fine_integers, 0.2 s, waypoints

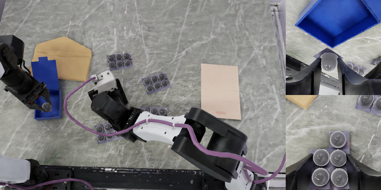R 290 115 31, 76 41 -51, 48 -88 1, 50. L 231 304 86, -9 -5 -99, 80 -59 -5, 23. Camera 15 -10 833, 33 0 -94, 3 -100 1
29049,11535,3111,-24655,-6338,-13998,4997,23091,30392,8613,-27984,-14164,1612,2327

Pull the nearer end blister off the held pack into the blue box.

29051,11532,3112,-24640,-6188,-14006,4463,23379,30512,7922,-28123,-14523,1094,1772
